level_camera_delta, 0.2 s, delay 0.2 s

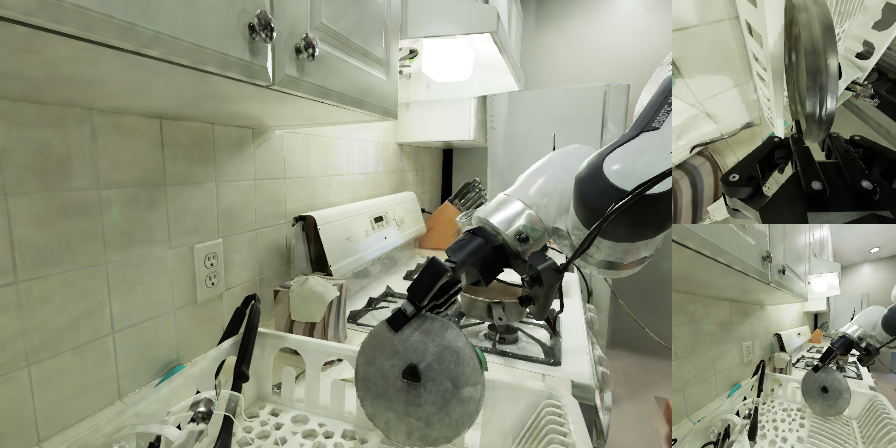R 82 207 471, -77 61 -19, -31 -63 -72, 22. Camera 369, 0 16 99, 100 0 0

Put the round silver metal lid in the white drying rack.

R503511501499501499478
